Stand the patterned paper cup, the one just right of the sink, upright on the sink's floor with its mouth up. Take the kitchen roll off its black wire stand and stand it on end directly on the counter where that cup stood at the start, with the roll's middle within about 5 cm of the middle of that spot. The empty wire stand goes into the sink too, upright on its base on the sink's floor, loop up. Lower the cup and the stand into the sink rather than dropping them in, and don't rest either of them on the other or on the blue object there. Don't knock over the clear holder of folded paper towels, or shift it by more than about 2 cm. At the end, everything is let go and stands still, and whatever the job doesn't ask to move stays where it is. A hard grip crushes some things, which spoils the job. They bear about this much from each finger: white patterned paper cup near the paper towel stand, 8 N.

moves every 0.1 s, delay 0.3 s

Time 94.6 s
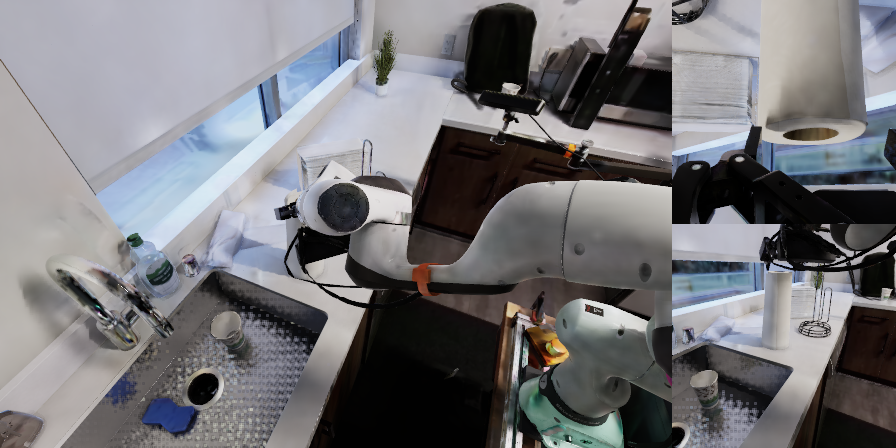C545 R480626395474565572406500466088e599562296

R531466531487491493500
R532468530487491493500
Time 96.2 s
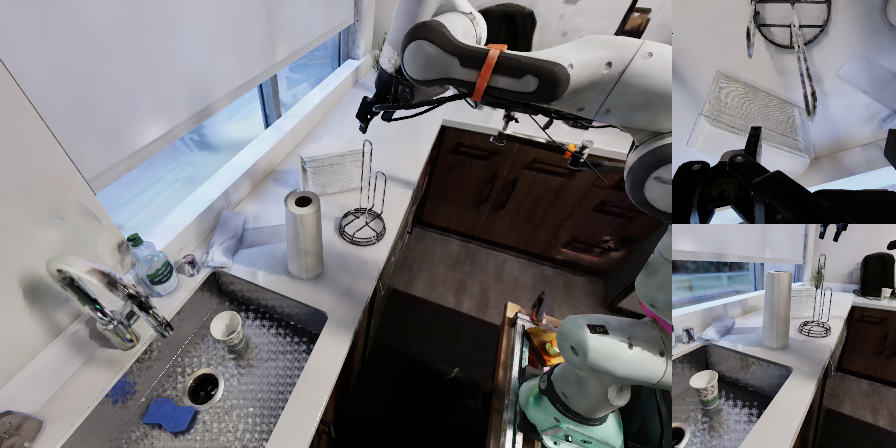C545 R524601442481596522424500435088e621563345

hold
hold
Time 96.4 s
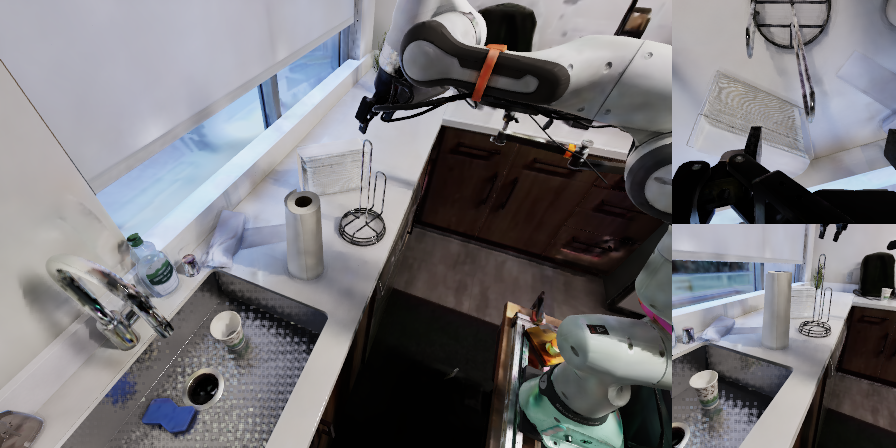C545 R524601442481596522424500435088e621563345

hold
hold
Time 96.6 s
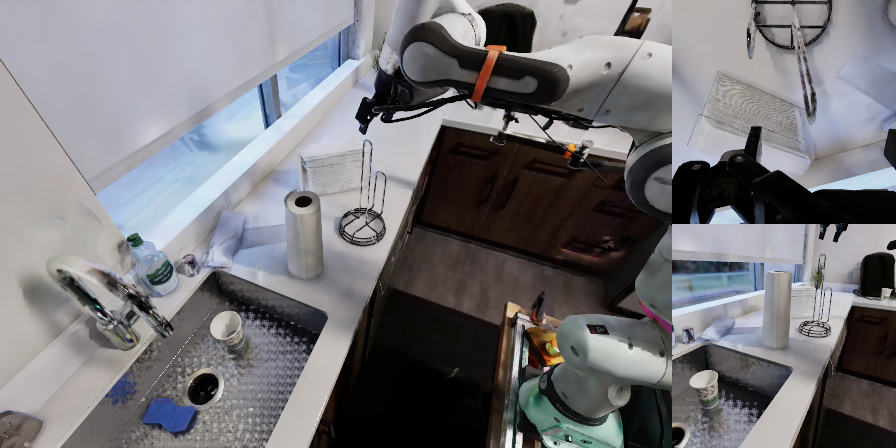C545 R524602442481596522424500435088e621563345

hold
R498509502500499500460
R497517503500499500460
R496524505500499500460
R496523506500499500462
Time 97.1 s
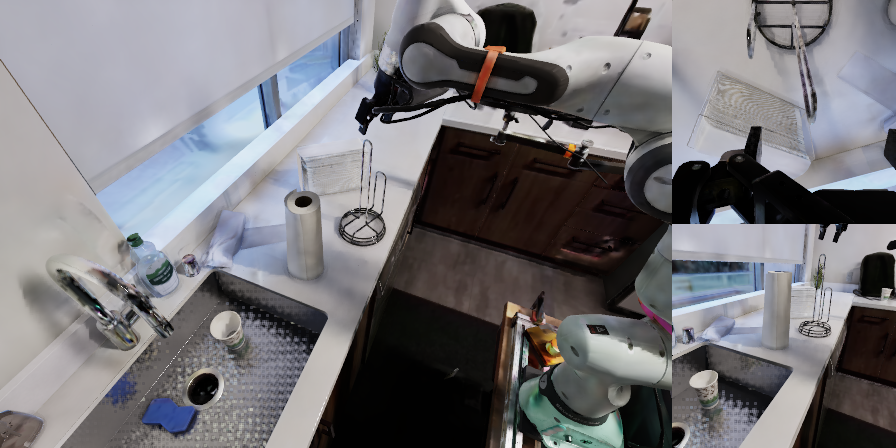C545 R524602442481596522424500435086e621563345

R496520505500499500471
R496517504500500500481
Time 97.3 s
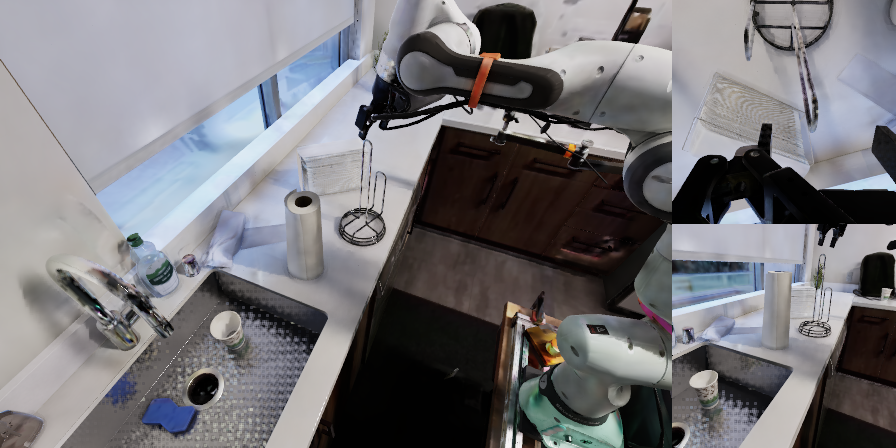C545 R523607443481596522425500434069e621564346

R497515503501500500491
R497515504
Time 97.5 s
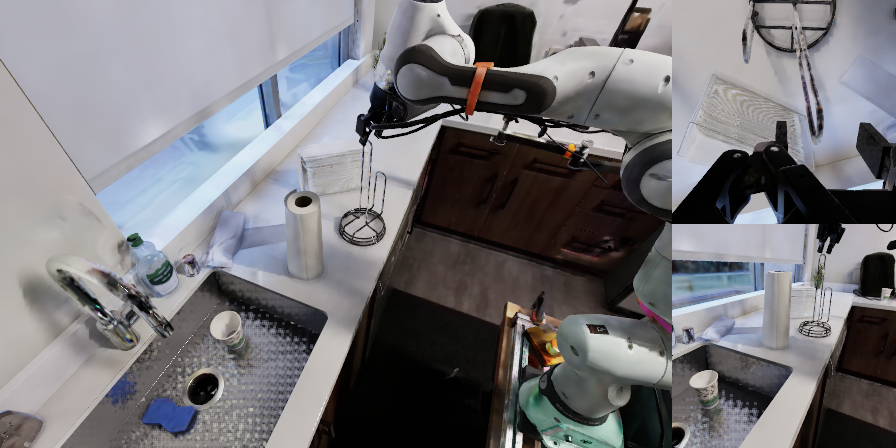C545 R522612444481596521425500434050e622564347

R499510503500500500464
R500503502500500500464
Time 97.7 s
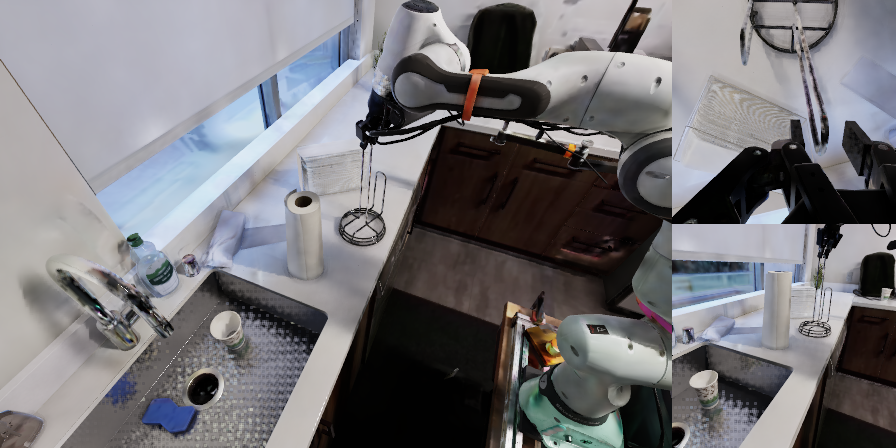C545 R521615445481596521425500433036e622565349

R500499500500500500467
R500500499500500500477
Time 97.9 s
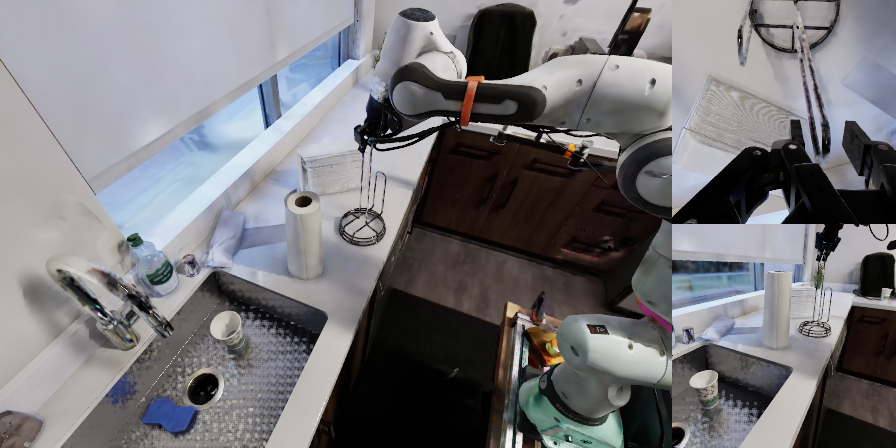C545 R521618445481596522425500433034e622565349

R501501500500500500487
R501501500500500500494
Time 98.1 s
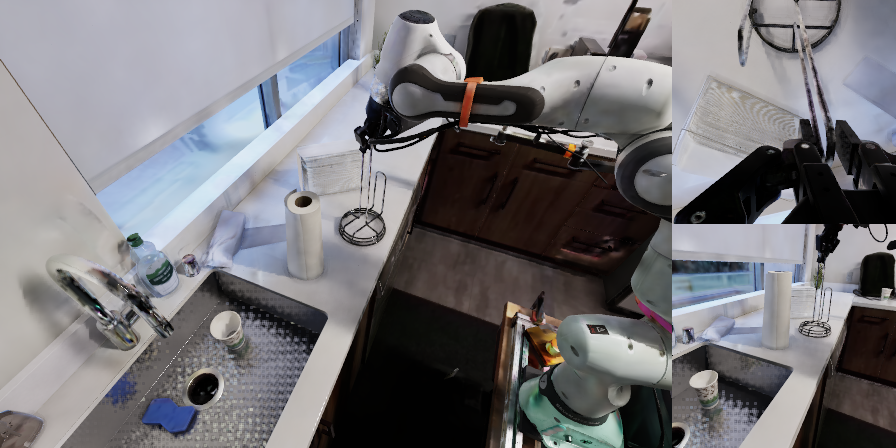C545 R521619446481596522425500433018e622566350

R501501500500500500494
R501501500500500500494
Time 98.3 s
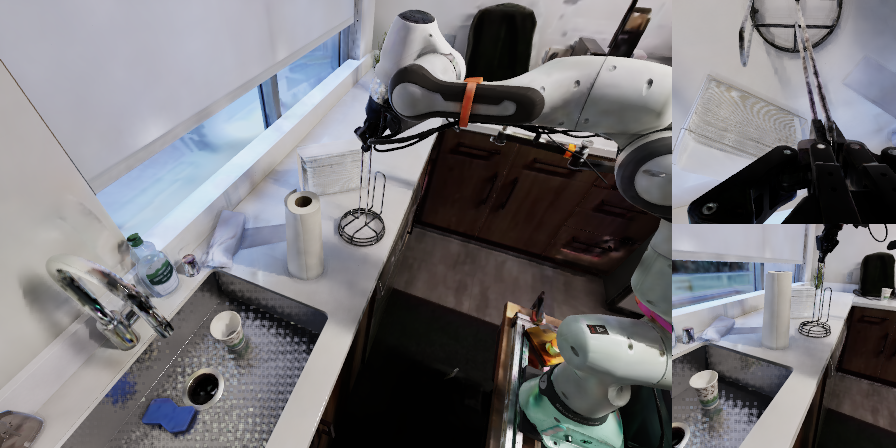C545 R520618446481596522425500433006e622566350

R501491500
R501481500
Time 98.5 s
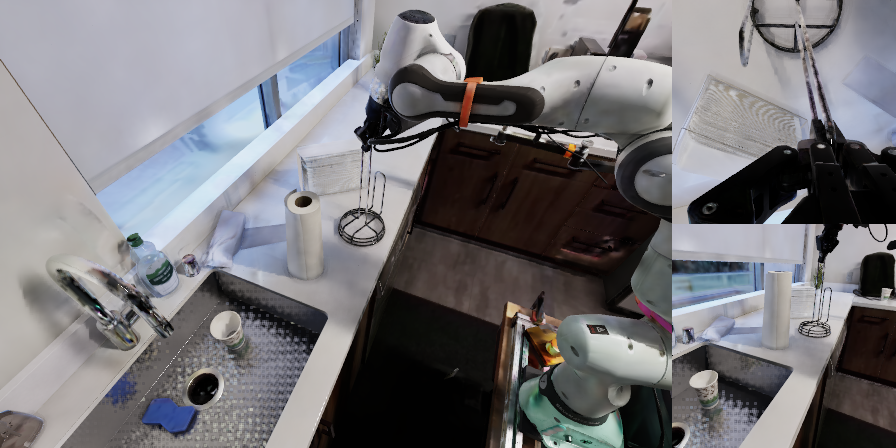C545 R520618446481596522425500433006e622566350

R501471499
R500470499
R499484500
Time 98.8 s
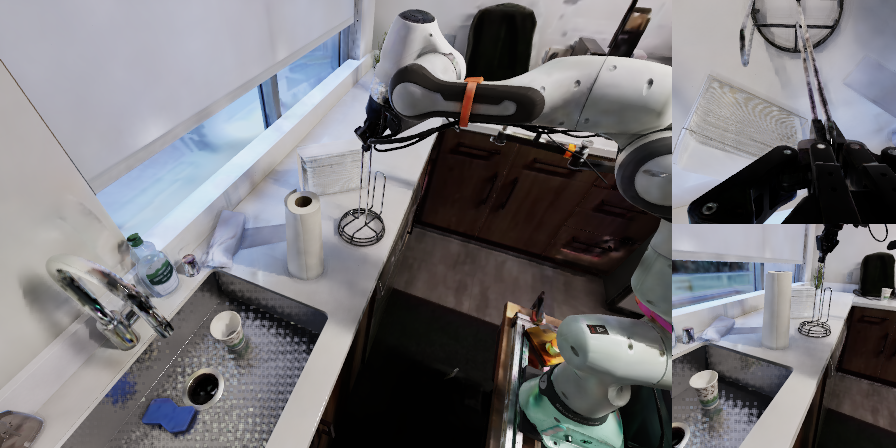C545 R521616446481596522425500434005e622566350

R499495501
hold
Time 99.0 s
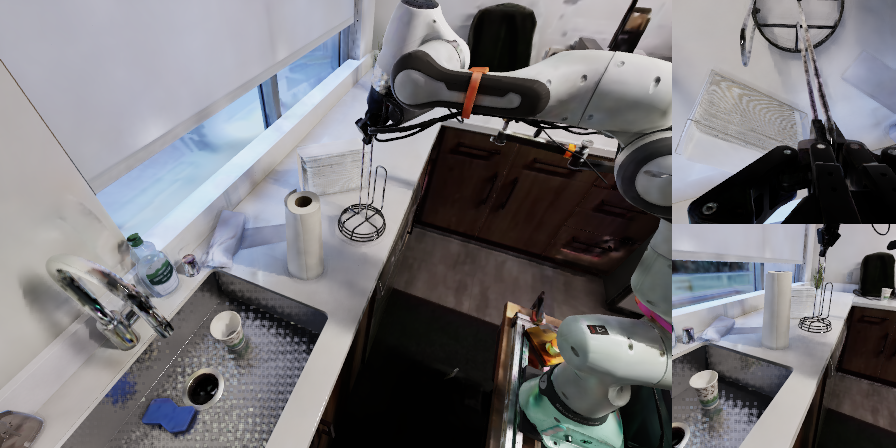C545 R521611446481596522425500434005e621566350

R500496501
R500495501
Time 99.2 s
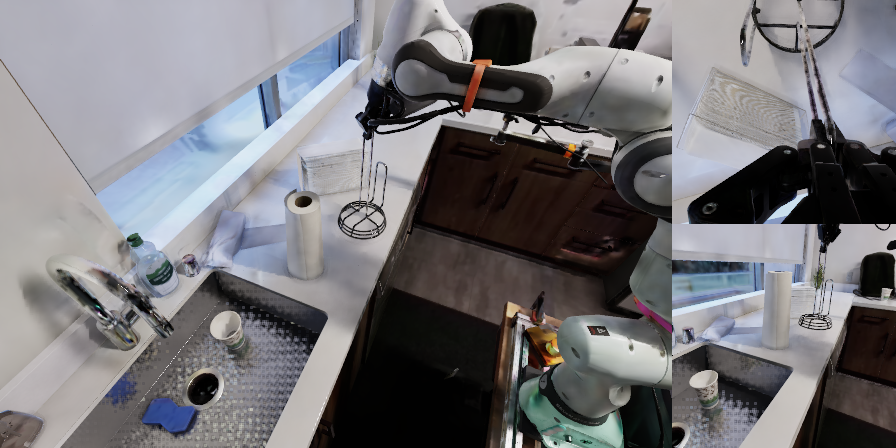C545 R521609445481596522425500433005e621566350

R500496501
R500498500
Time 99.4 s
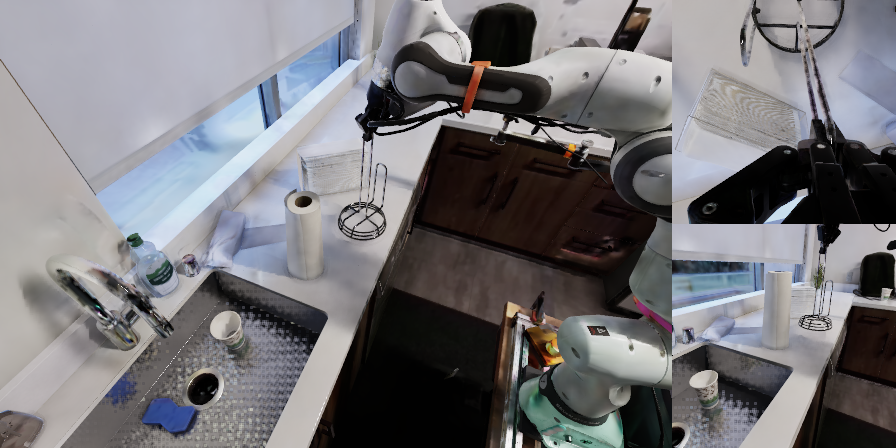C545 R521610446481596522426500433005e621566351

hold
hold
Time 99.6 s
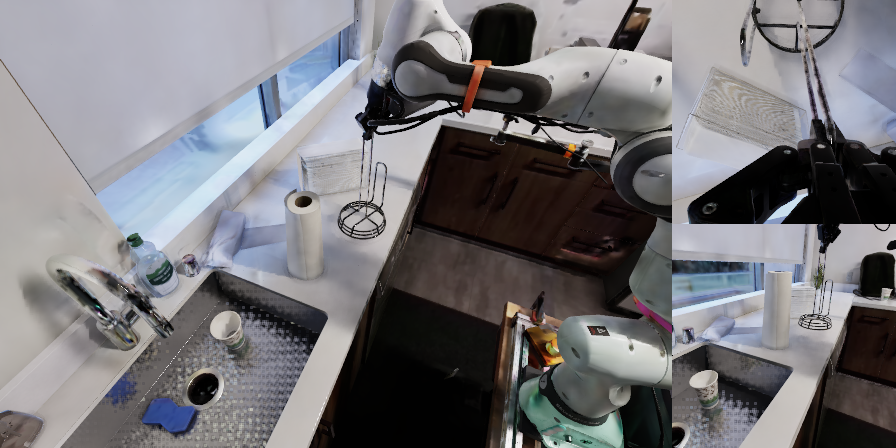C545 R521609446480596522425500433005e621566351

hold
hold
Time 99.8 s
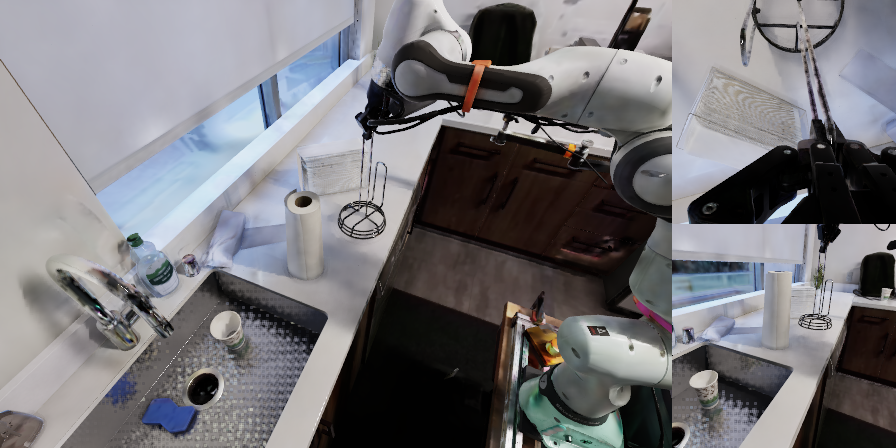C545 R521609446481596522426500433005e621566350

hold
hold
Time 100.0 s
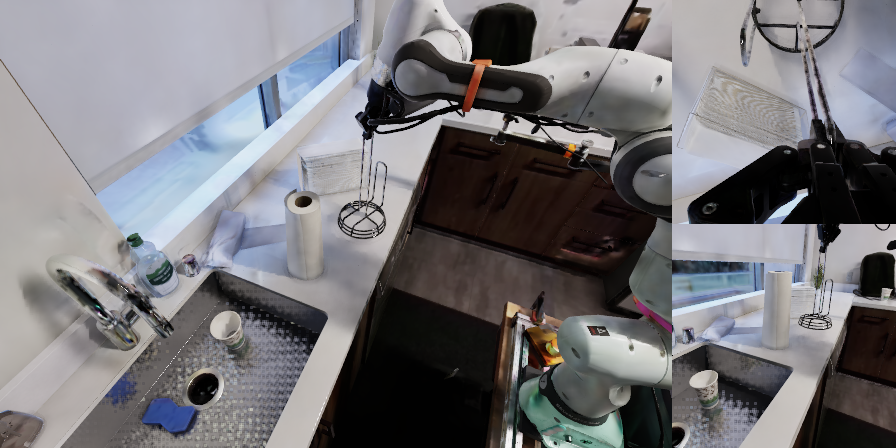C545 R521609446481596522425500433005e621566350

R501500488
R502500476500499500494
R504500457500498500494
R505500449500497500494
R505501447500497500494
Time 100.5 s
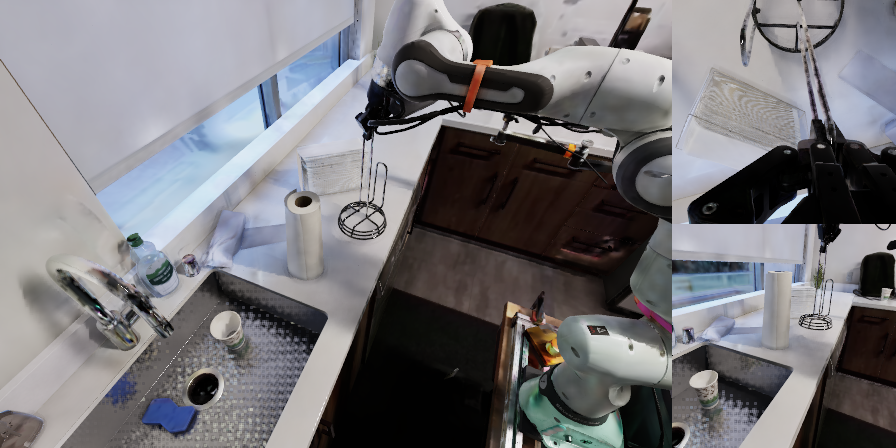C545 R521609443481596522426500433005e621565348

R504502466
R503500462500498501494
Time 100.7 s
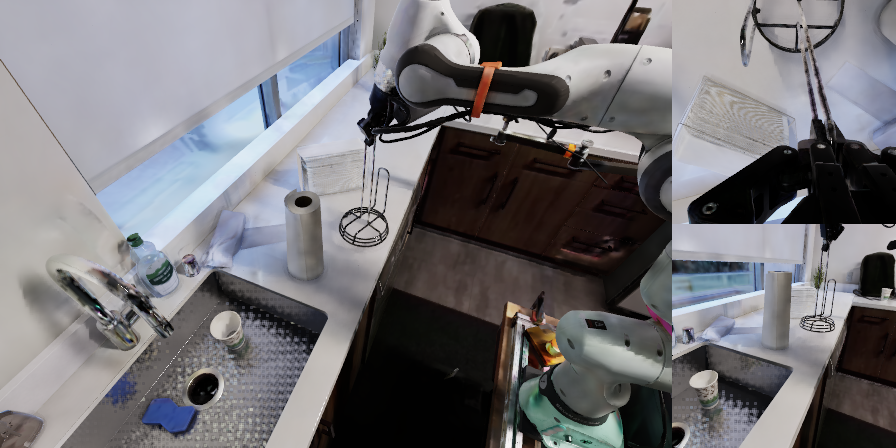C545 R522608434480596521427500431005e621560337

R502501452499497502494
R501500439500497502494
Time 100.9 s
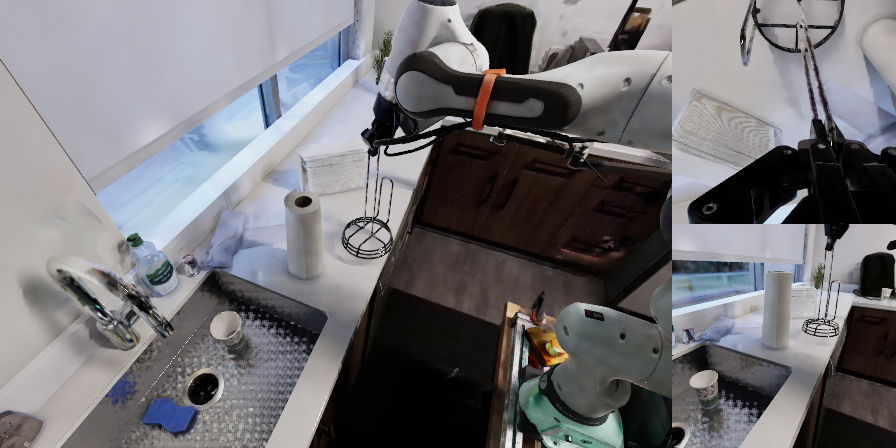C545 R523608423481596521429501430005e617557321

R492501439501496500494
R488502445499495501494
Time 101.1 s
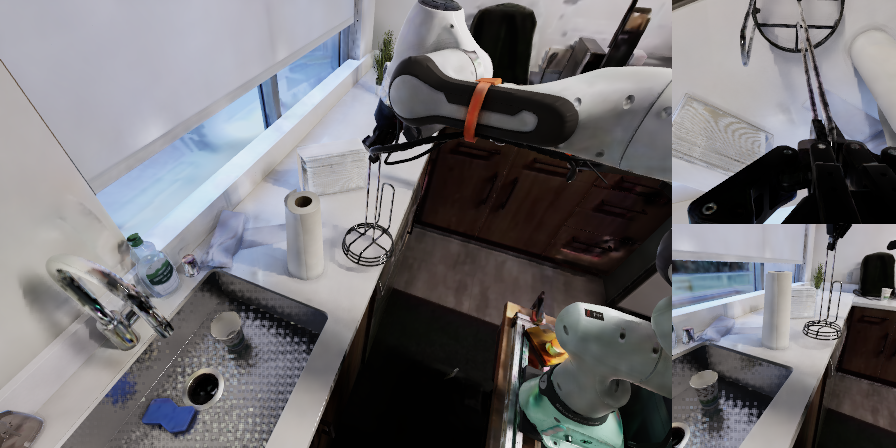C545 R523608415480596520430500428005e611557307

R481500451499495501494
R475499451500495501494
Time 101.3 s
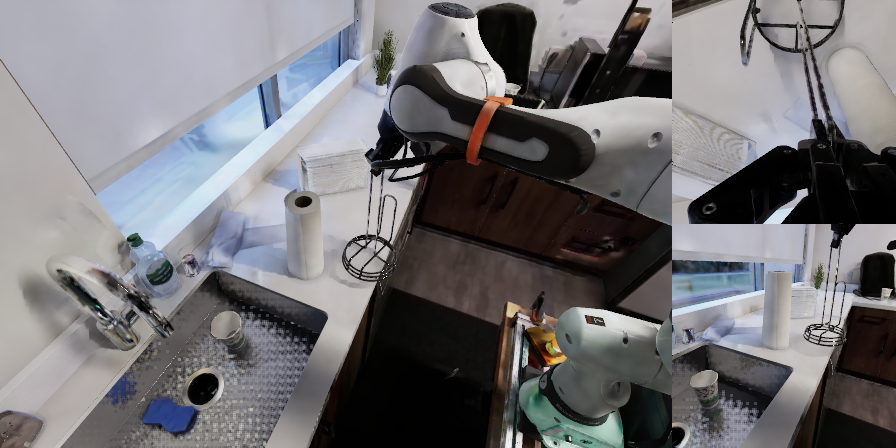C545 R522608400480596520432501426005e608560292

R468501452500495501494
R465501456500495501494
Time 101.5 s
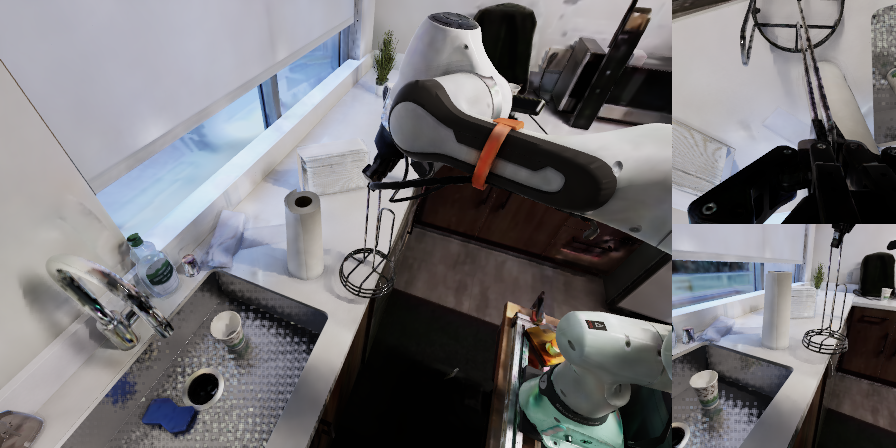C545 R519609389479596519436501423005e609562284

R460500463500495501494
R456500465500495500494
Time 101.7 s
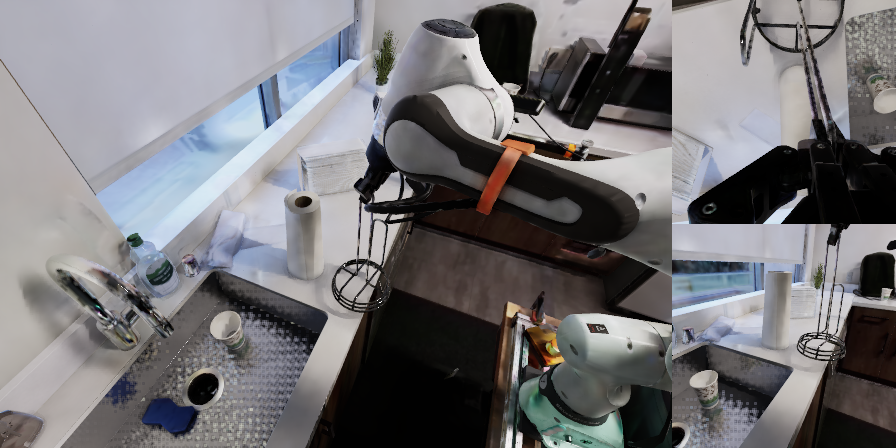C545 R513609377478596518439501420005e609563279

R450500471499496501494
R448500477499496501494
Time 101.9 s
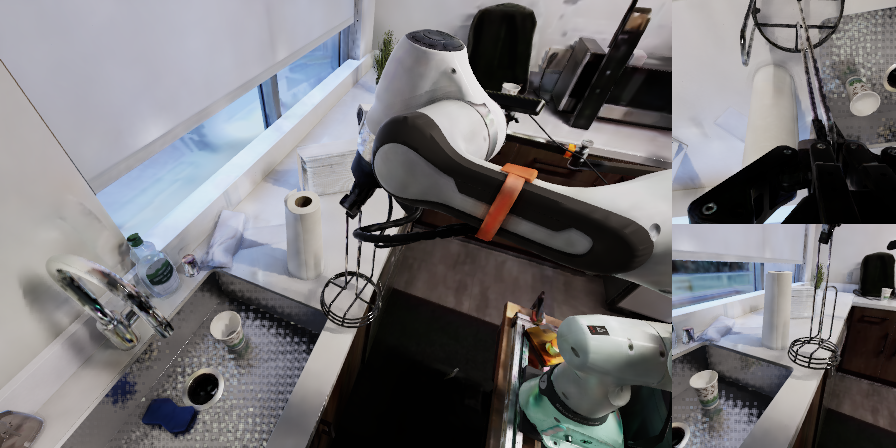C545 R505609367477596517443501418005e609565276

R445500484500496500494
R444500485500497500494
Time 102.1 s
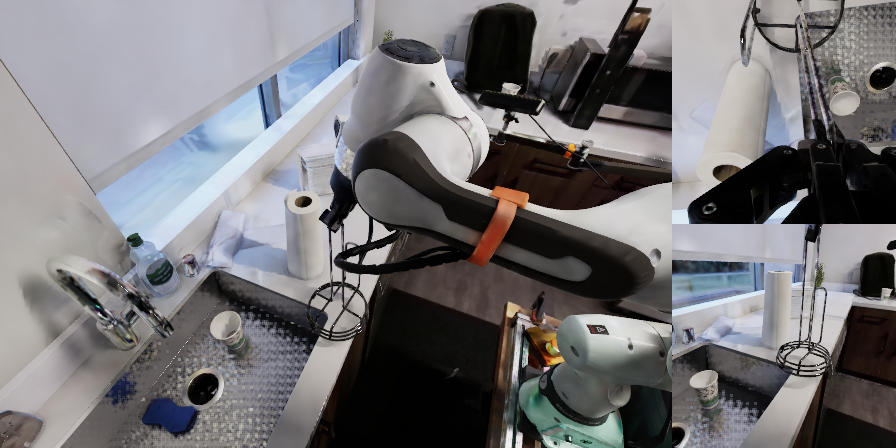C545 R495609358476596516447501415005e607565277

R442500485500497500494
R443500484500496500494
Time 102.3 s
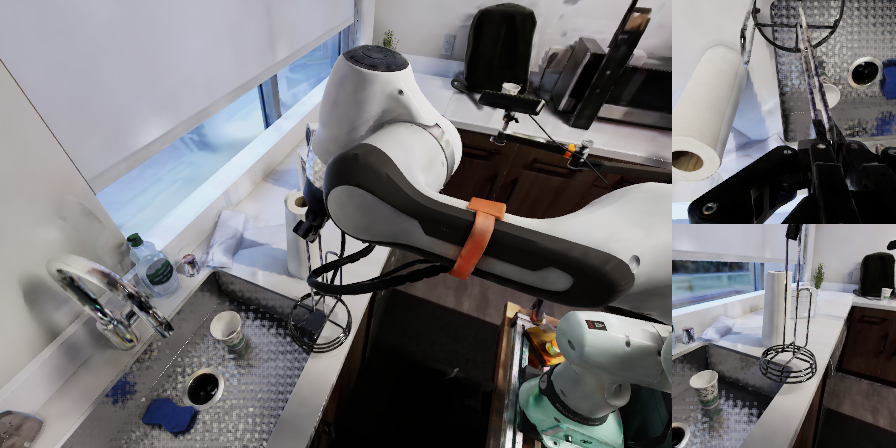C545 R484609352475596515450500413005e603565281

R448512486500497500494
R453524488499498500494
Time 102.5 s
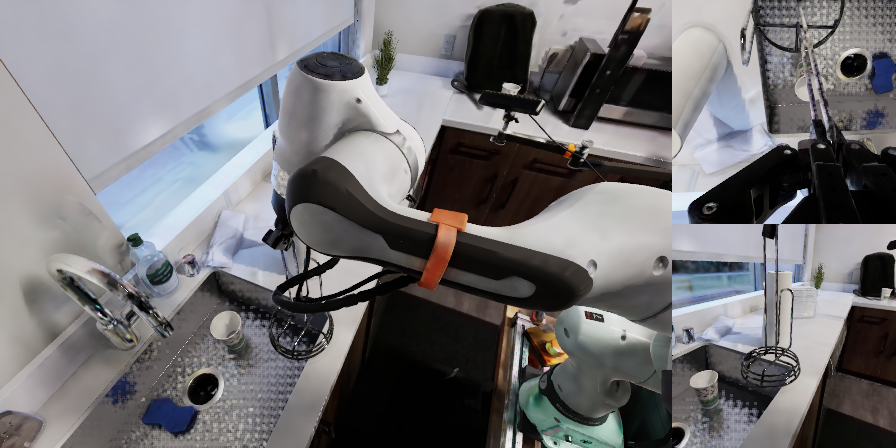C545 R472610348474596514453500412005e596567285

R475543494
R492553501
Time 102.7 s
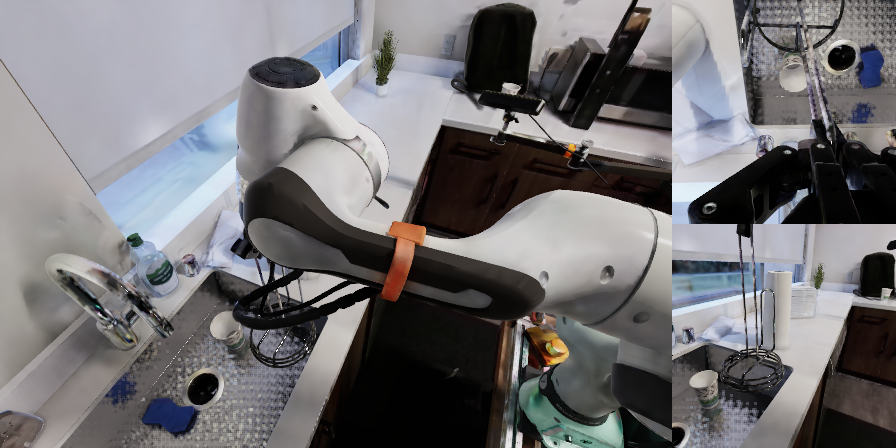C545 R461611343474596514456501410005e587571288

R503560504
R501560502
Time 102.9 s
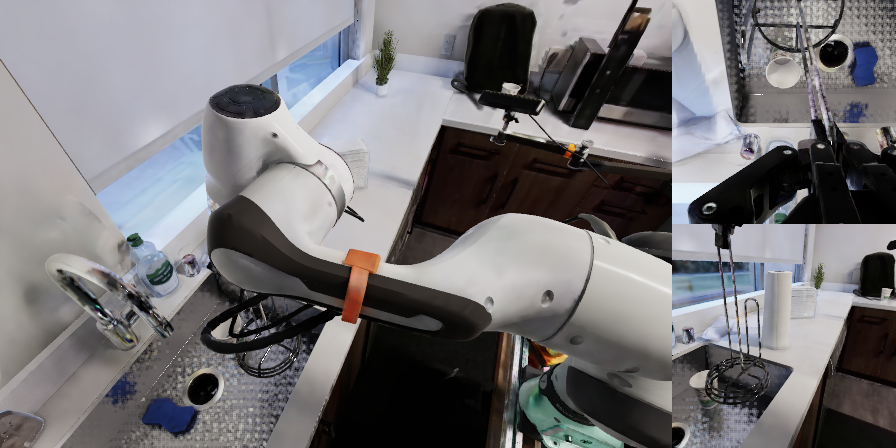C545 R452618340475596513457501410005e581576289

R500551503
R500544505
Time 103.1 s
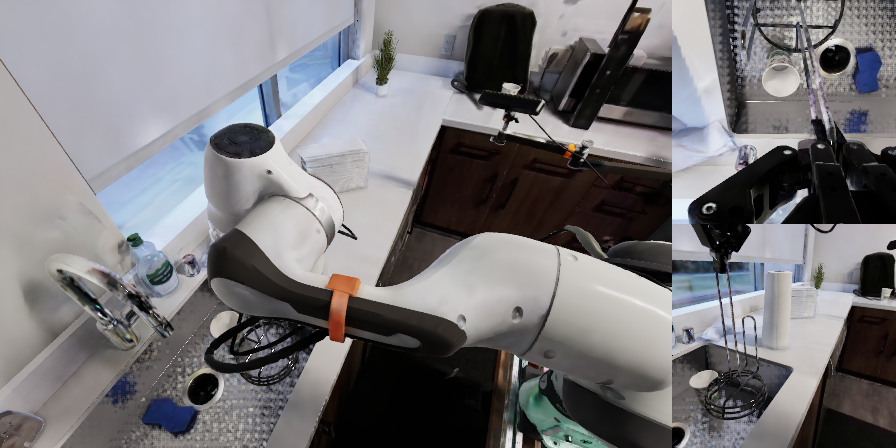C545 R452630340475596513457501410005e580578287

R500530504
R499521503
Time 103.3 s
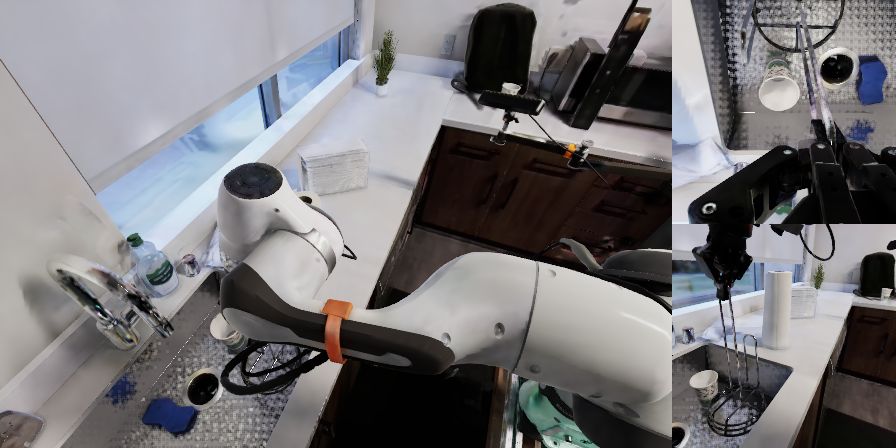C545 R452643340475596512457500410005e580579285

R500514504
R500513504
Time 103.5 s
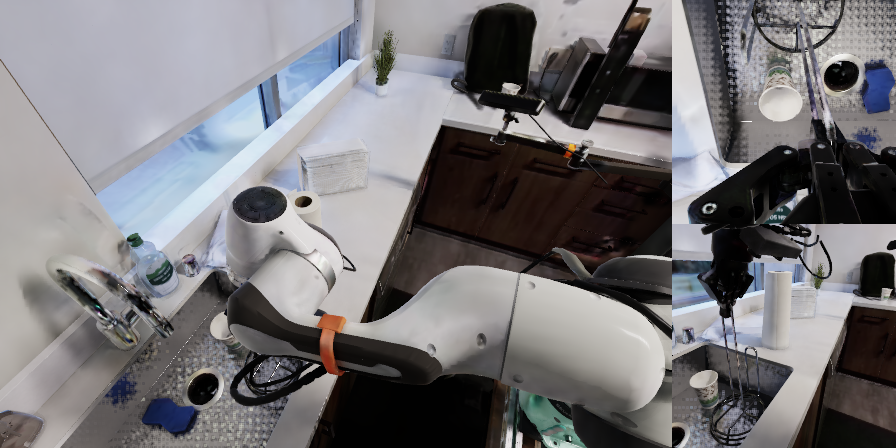C545 R452651340475596512457500410005e579580284

R500513505
R499513505
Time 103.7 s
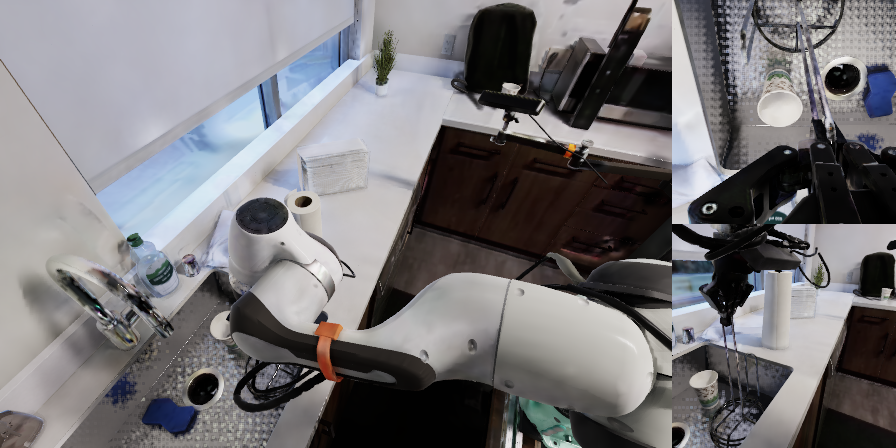C545 R452655340475596512457500410005e578581283

R500508504
R500502504
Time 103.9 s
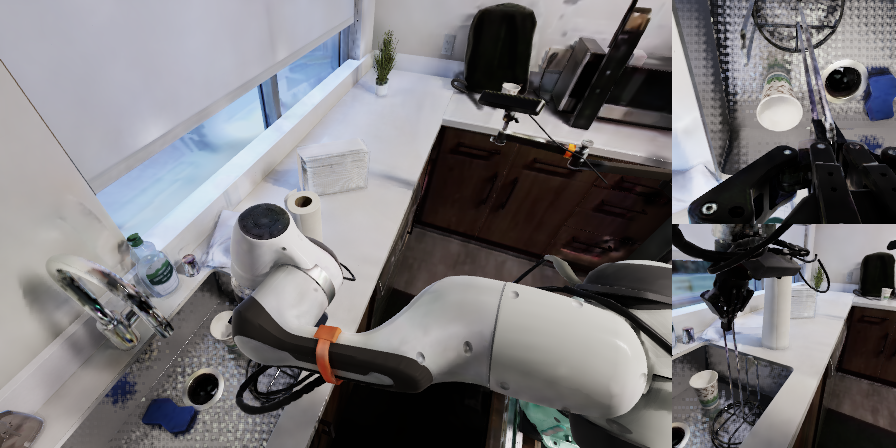C545 R452658340475596512457500410005e578581283

R501500503
R501500503
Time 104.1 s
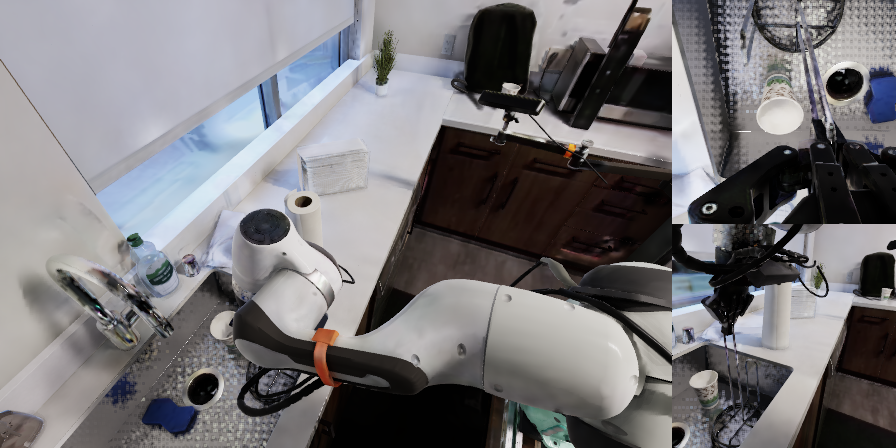C545 R452660340474596512457500410005e577582283

R501500503
R501500503
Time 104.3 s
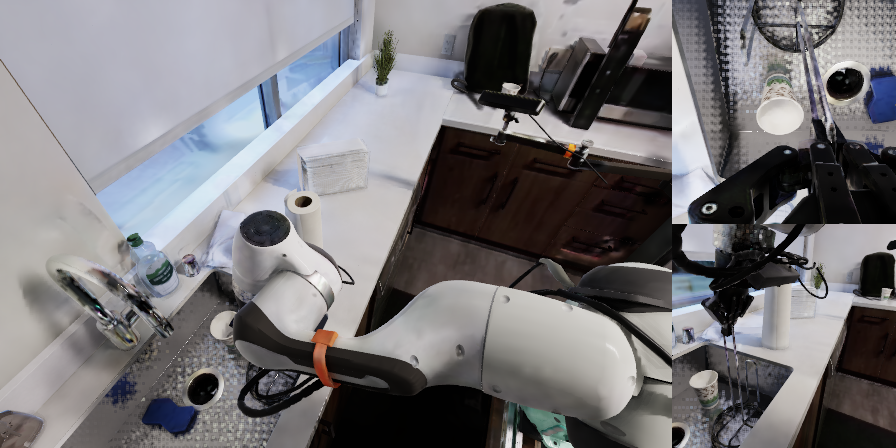C545 R452661340474596512457500410005e577582283

R501500503
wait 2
R500499500500500500540
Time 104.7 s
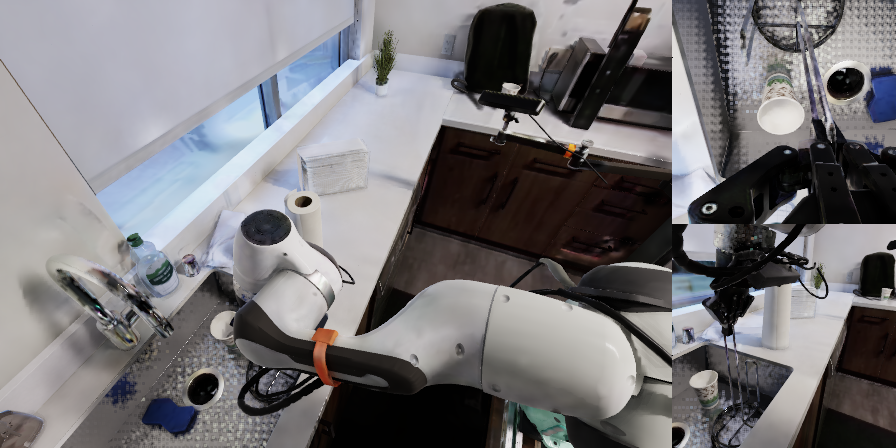C545 R452661340474596512457500410005e577582283

R500499500500500500540
R501499500500500500540
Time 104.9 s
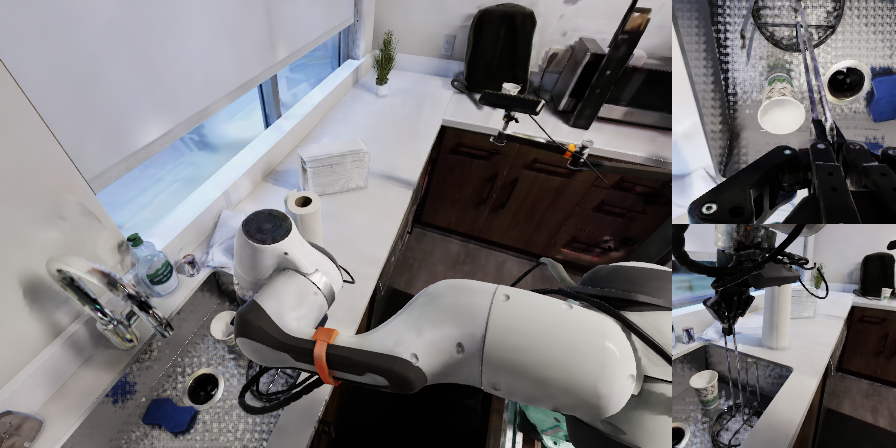C545 R452661341474596512457500410005e577582283

R502500500500500499540
R504489498500500499540
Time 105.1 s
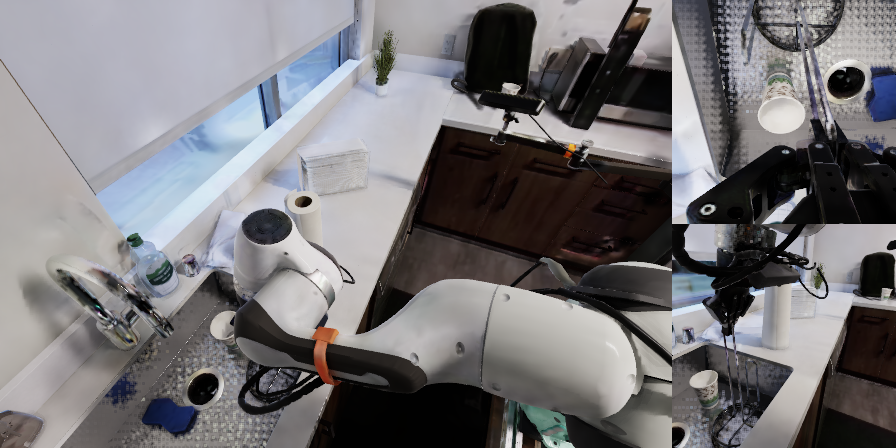C545 R452660341474596512457500410012e577582283

R507478496500500500535
R512468494500500500525
